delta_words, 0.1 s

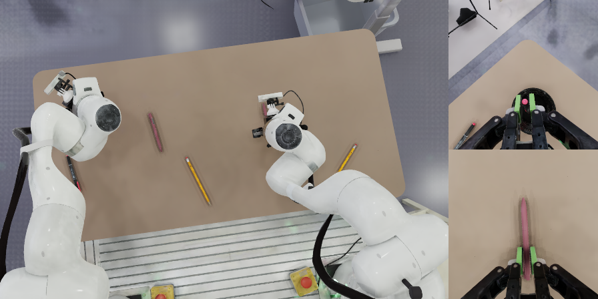R 151 1474 314, -5 96 26, 98 0 19, 9. L -476 1364 379, -54 77 34, 53 0 85, 10. Camera 1494, 0 99 16, 100 0 0

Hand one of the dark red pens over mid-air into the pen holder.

R left 4 up 29 near 2 tipaway 0 close 9 L down 5 tipaway 0 close 10
